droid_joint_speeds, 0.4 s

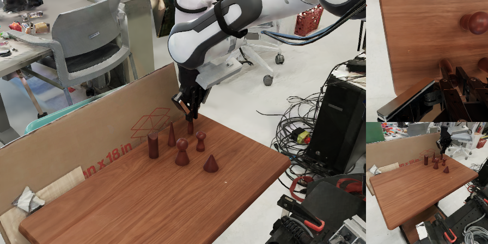R joints -25 50 15 -83 -16 132 -6, 699 -169 63, 0 0 -100, -1 100 0, 17. Camera 74 507 703, 57 -58 -58, -72 -70 0

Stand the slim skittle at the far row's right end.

[0.00, 0.01, 0.00, 0.01, -0.01, 0.00, 0.01, 0.48]
